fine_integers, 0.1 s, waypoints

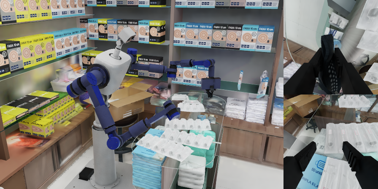R 502 -92 90, -15 75 -64, 98 20 0, 45. L 718 476 67, 4 1 -100, -93 -37 -4, 18. Base. Camera 859 -1647 827, -31 89 -34, 94 33 0
50220,-9231,9000,-14995,-18437,-7016,4523,71814,47560,6709,-25793,17431,-501,1841,0,0,0

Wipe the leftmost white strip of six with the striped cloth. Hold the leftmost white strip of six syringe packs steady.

50202,-9230,8965,-15029,-18393,-7053,4546,71952,47325,3097,-25936,17194,-642,0,0,0,3
